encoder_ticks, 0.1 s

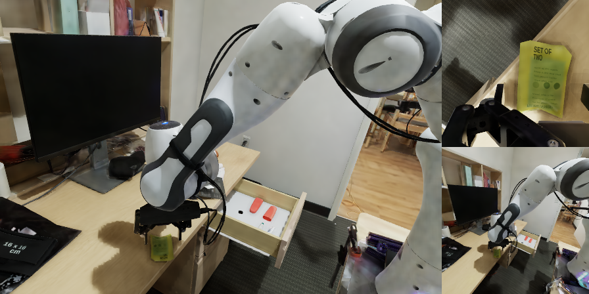R joints 38 43 -20 -112 26 150 42, 572 172 30, -1 -1 -100, 66 75 -1, 86. Camera 183 597 597, 45 -79 -42, -83 -54 12
2481,2536,1820,773,2350,3758,2521,86

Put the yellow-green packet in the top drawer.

2472,2569,1830,801,2358,3764,2528,86
